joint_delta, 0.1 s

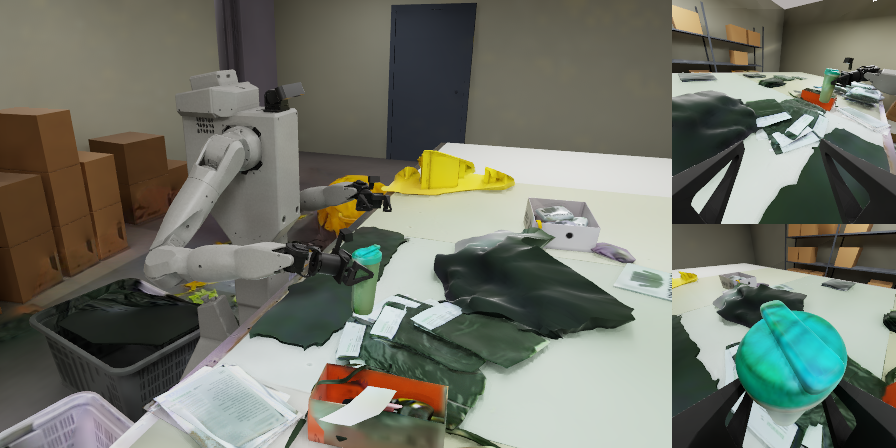R joints 12 -49 -20 105 -38 -26 46, 562 -424 277, 73 61 -31, 65 -76 0, 68. L joints -18 27 2 -131 31 27 32, 450 130 271, 64 -77 -8, -76 -64 11, 89. Camera 928 -1651 881, -32 88 -34, 94 34 0

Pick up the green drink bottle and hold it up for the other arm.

R482505531526502492488460 L500500500500500500500501
